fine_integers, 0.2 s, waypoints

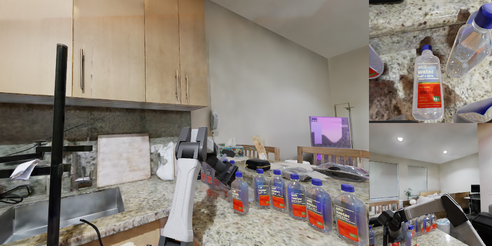R 446 263 87, 73 -19 -66, -24 -97 2, 74. Camera -128 -317 376, 48 87 6, 88 -48 -3
44557,26330,8725,27415,-3214,12440,7400

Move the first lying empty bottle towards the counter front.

44468,26409,8417,27421,-3187,12386,7396
